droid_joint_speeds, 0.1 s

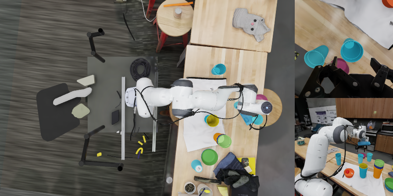R joints 3 25 -9 -90 4 116 -38, 680 -55 178, 0 0 -100, -50 86 0, 88. Camera 54 -4 2015, -2 0 -100, 100 0 -2

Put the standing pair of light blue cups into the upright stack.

[-0.01, 0.11, 0.01, -0.12, 0.02, 0.21, -0.02, 0.00]
